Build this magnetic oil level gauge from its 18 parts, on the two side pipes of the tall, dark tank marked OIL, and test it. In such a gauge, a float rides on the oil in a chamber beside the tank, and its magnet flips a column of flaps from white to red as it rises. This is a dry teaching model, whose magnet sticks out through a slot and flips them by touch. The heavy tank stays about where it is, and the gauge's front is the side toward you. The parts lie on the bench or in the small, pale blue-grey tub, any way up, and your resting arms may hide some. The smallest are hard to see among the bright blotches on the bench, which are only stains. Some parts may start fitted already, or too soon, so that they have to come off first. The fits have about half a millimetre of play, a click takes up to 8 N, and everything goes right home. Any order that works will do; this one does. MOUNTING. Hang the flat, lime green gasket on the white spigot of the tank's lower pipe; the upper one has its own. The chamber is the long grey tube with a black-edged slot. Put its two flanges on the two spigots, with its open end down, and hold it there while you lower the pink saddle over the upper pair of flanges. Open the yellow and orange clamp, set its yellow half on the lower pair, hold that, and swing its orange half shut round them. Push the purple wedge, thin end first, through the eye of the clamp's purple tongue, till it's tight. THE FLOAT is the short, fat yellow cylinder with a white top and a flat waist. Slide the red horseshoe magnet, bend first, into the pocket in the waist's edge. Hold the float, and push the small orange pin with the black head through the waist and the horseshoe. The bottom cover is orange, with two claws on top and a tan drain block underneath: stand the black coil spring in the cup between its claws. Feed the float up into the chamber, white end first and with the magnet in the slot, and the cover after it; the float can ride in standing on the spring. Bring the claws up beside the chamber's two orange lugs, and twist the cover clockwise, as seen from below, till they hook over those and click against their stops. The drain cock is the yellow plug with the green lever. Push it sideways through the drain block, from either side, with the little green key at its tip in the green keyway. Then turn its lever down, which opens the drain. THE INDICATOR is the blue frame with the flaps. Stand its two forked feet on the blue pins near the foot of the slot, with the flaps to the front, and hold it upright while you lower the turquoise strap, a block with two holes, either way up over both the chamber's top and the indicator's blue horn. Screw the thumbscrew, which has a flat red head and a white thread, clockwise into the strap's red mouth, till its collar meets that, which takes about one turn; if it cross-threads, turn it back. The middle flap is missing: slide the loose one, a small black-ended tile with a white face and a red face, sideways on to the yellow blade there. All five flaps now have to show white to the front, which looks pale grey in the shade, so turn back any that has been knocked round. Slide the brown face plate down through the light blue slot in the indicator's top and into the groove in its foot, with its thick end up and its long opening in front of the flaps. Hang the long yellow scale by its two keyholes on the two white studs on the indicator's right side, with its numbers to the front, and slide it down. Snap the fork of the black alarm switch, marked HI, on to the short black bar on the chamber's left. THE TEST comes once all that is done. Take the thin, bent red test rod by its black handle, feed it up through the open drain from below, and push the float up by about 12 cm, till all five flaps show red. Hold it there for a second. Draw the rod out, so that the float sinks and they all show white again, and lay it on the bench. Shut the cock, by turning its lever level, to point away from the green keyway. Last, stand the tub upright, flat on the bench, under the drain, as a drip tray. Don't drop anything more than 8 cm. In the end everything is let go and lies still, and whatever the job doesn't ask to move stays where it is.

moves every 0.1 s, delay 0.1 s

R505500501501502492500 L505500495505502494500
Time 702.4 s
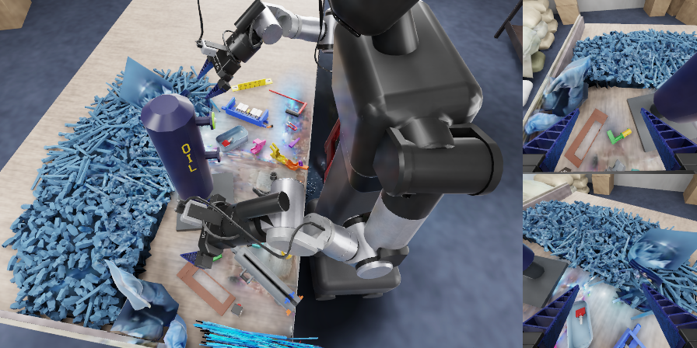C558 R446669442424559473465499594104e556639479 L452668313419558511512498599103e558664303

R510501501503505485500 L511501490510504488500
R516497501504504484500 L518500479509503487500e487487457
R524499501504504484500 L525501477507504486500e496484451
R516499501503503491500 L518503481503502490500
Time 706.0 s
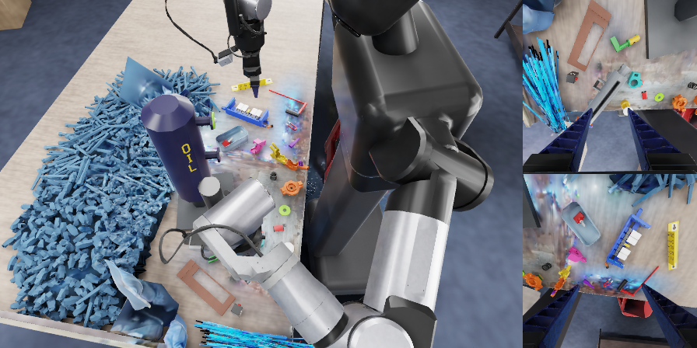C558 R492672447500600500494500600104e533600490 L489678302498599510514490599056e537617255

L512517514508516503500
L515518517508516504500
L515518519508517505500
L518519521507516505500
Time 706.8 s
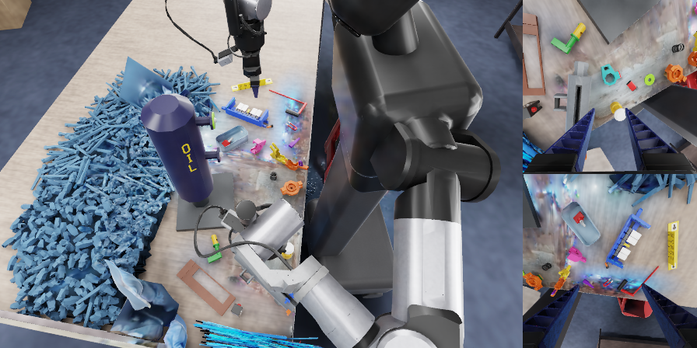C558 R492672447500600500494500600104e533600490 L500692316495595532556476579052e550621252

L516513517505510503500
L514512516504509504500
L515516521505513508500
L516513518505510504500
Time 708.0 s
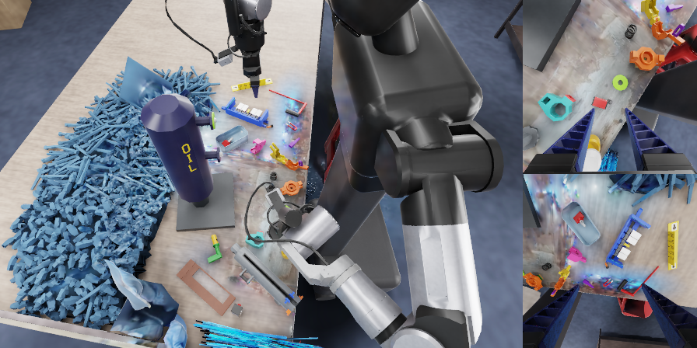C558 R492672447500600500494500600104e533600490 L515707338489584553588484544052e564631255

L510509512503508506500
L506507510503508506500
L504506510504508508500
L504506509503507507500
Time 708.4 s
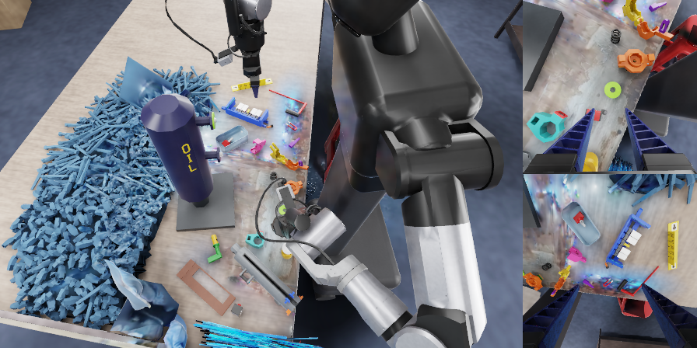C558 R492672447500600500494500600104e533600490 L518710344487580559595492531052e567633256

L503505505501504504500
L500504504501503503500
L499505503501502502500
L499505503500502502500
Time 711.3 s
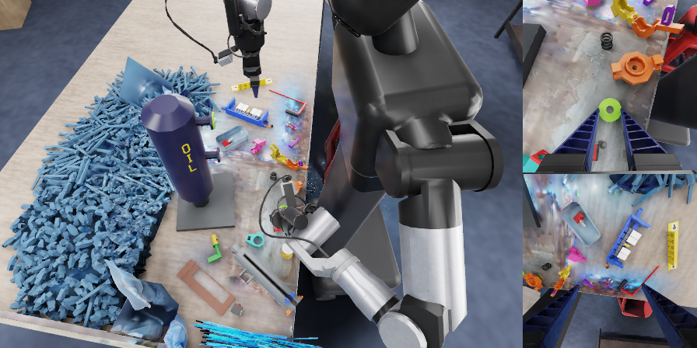C558 R492672447500600500494500600104e533600490 L516720354485576563598501522037e567642264

L500502498
L500501498
L500501498
L500501498
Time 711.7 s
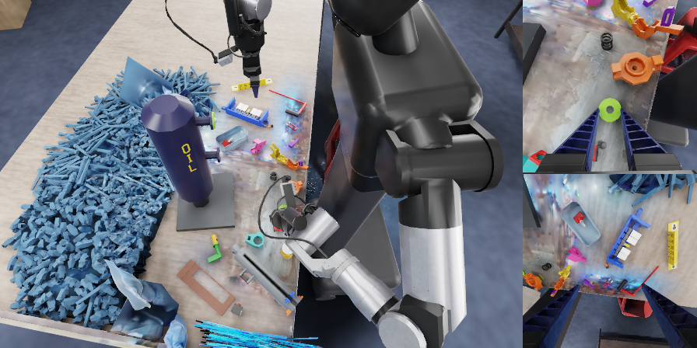C558 R492672447500600500494500600104e533600490 L516720354486576563598500522037e567642263

L500501499
L500501499
hold
L500491499499500501490
L500480499499500502490
L495477502501501509490
L490481502501502516490
L490482501500502518490
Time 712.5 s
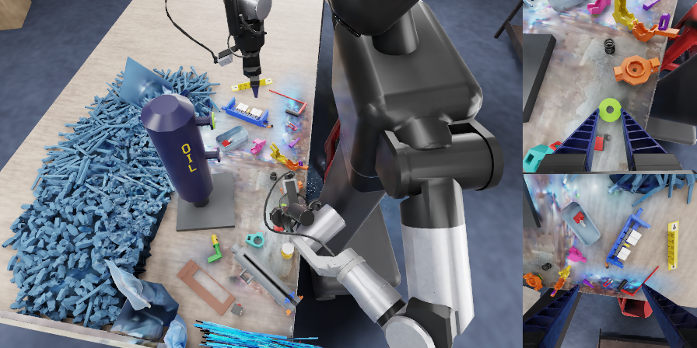C558 R492672447500600500494500600104e533600490 L514714352477575562597513520037e570640262

L488479502500502518490
L485477503501502519490
L483476503501502519490
L482473504501502518490
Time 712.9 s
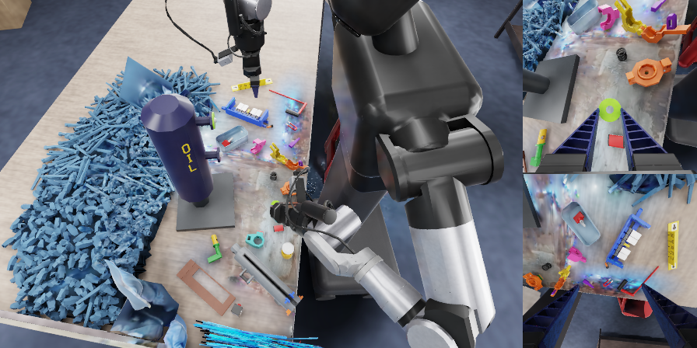C558 R492672447500600500494500600104e533600490 L508706352459568561590539517037e578638262

L480470505502501518490
L479468505502501519490
L480468506501501518490
L480466507501501518490
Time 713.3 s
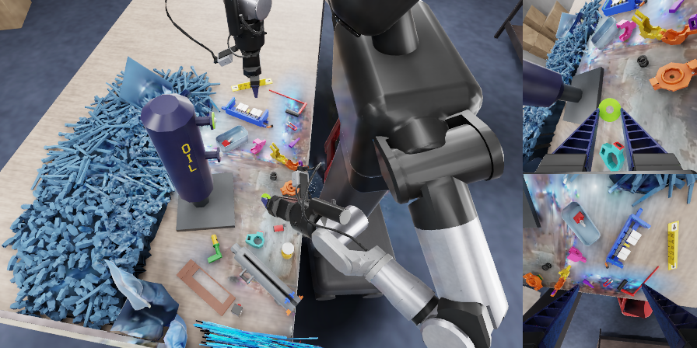C558 R492672447500600500494500600104e533600490 L501696353446556562579559515037e584638264

L480463508501501519490
L480463509501500519490
L480462510501500519490
L482461510500500519490
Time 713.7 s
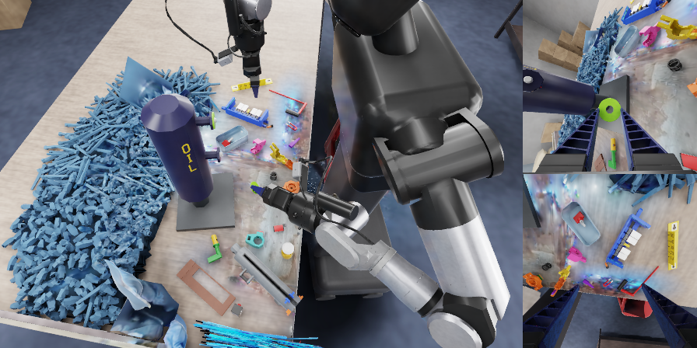C558 R492672447500600500494500600104e533600490 L491681356432538563558581513037e588642269

L483461511499500519490
L484462512499499519490
L484463512498499518490
L486467511497499518490e498513515
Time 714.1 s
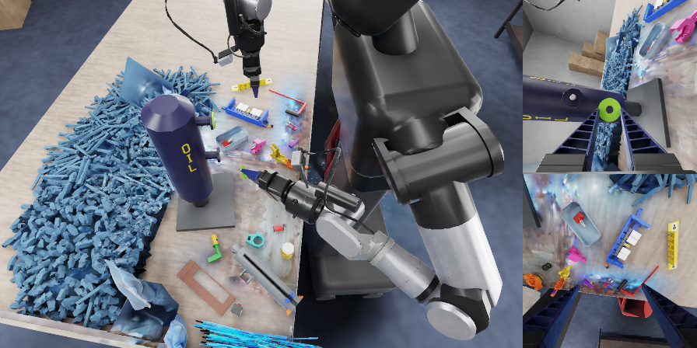C558 R492672447500600500494500600104e533600490 L485668359424523561537592510037e591646275

L487467511497499519490
L489476510497499517490
L489480508495498517490
L491489504496498511490
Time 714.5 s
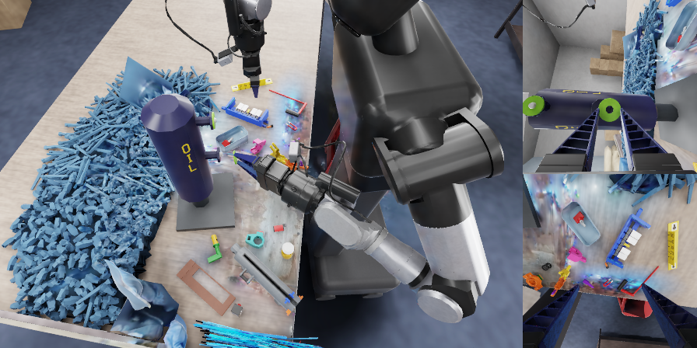C558 R492672447500600500494500600104e533600490 L479656364419505559507600503037e590652282

L493495501499499505490e494504501
L494496500499500503490e491502496
L495497501499501503490
L494497501499500503490
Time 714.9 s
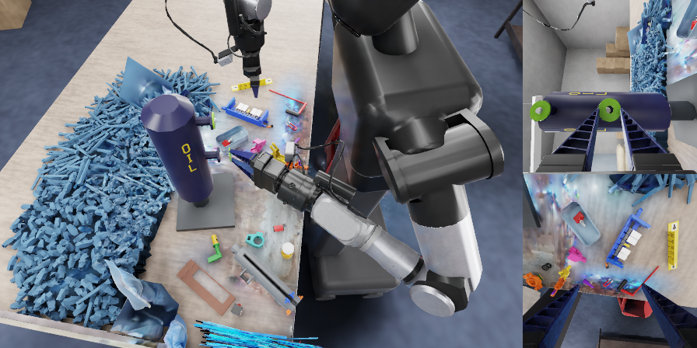C558 R492672447500600500494500600104e533600490 L477655364419502558503600500037e589654285

L494496500
L497496500
L499497500
L500497500
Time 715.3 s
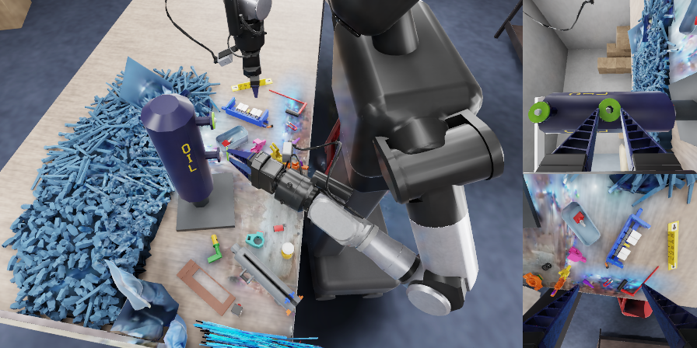C558 R492672447500600500494500600104e533600490 L476655364418501558501600499037e588654285

L500497500
L500497500
L500497500
L500498500
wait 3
L500499500
L500498499
hold
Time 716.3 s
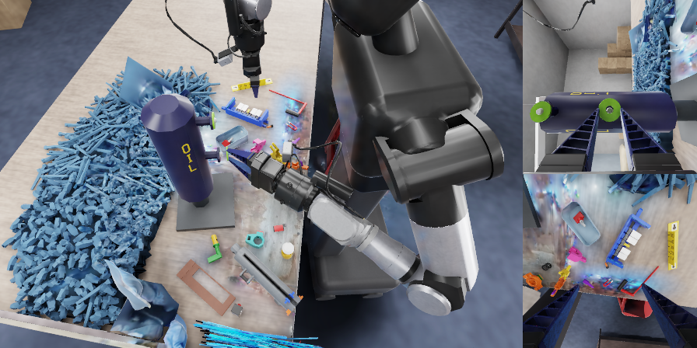C558 R492672447500600500494500600104e533600490 L476654364418500558500600500037e588654285

hold
L497501499
L495501499
L494501499
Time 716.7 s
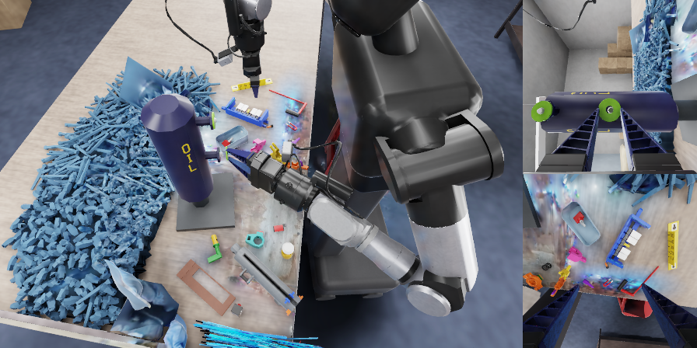C558 R492672447500600500494500600104e533600490 L475654363418500558500600500037e587654285

L494501499
L494501499
L495502500
L494502500
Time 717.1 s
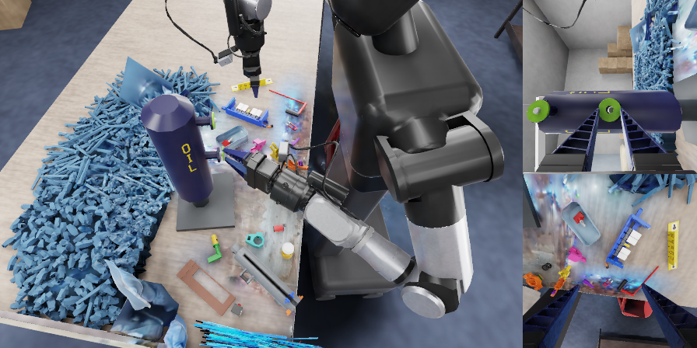C558 R492672447500600500494500600104e533600490 L473654363418500558500600500037e585655284

L500500500
L500500500
L500500500
hold
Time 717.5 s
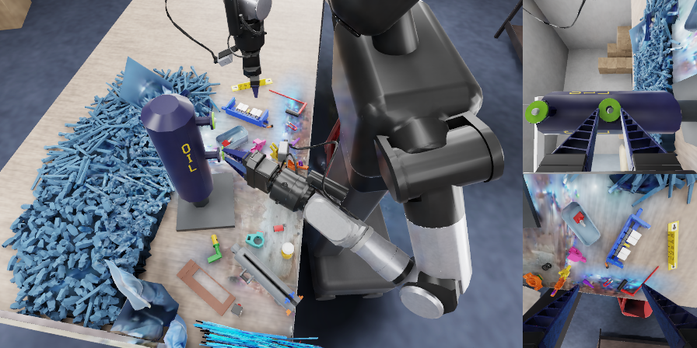C558 R492672447500600500494500600104e533600490 L473654364418501558501600500037e585655284

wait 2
L503500500
L505500500
L504500501
L502500501
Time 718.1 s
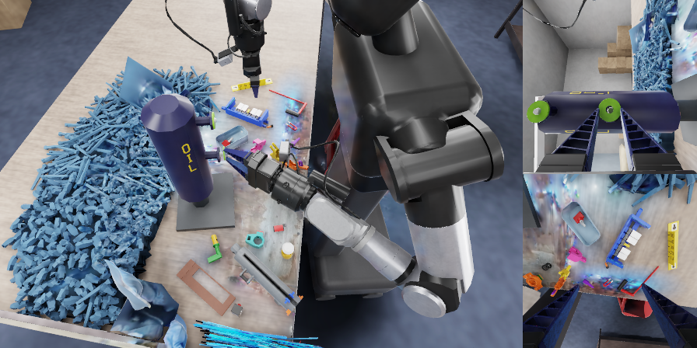C558 R492672447500600500494500600104e533600490 L474654364418501558501600500037e586655284

L500501499
L500502498
L499502498
L500502499
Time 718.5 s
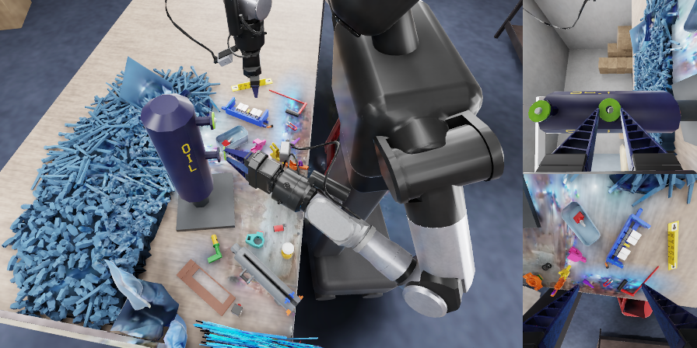C558 R492672447500600500494500600104e533600490 L474654363418500558500600500037e586655284

L497502499
L495502499
L494501499
L494501499
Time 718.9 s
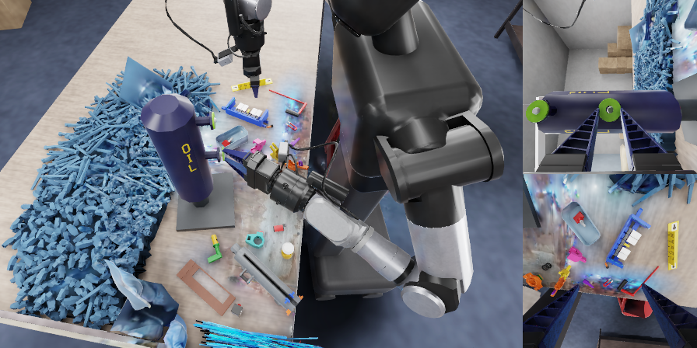C558 R492672447500600500494500600104e533600490 L473654363418500558500600499037e585655284

L494501499
L495500499
L497500499
L500500500
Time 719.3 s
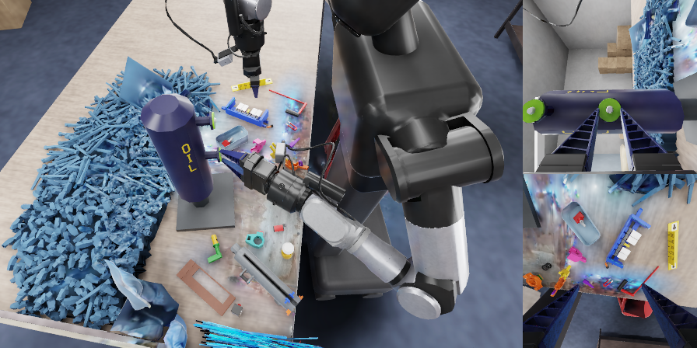C558 R492672447500600500494500600104e533600490 L471654363418501558500600499037e583655283

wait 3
L500500500500500500514
L500500500500500500509
L500500500500500500507
hold
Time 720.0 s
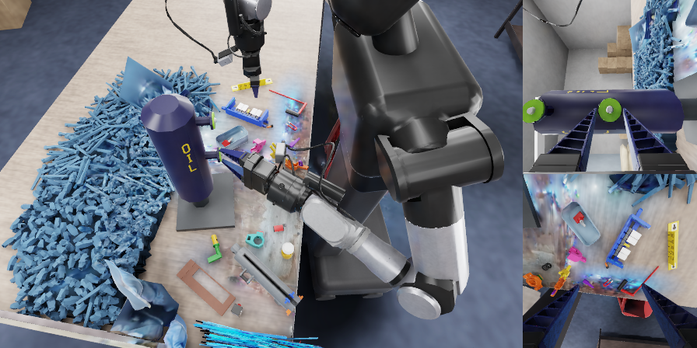C558 R492672447500600500494500600104e533600490 L471654363418501558500600499045e583655283

hold
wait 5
R501504497499493502460 L510500493
R502508494498486503460 L519500486
R506515488498483503460 L517505487505503494507
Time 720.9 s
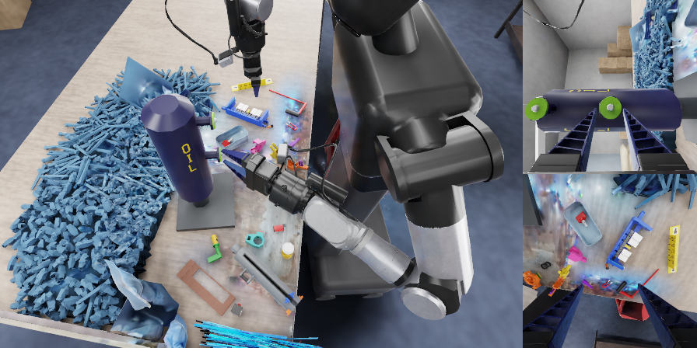C558 R492673446498600499484501599071e534600490 L475654360418500558500600499045e585653281

R508520484498483503460 L512508492510505488507
R511526479498484502466 L509509492509505487505
R511528478498485502481 L509509490509505488500
R510521482498489501494e499513498 L506506491506504492500
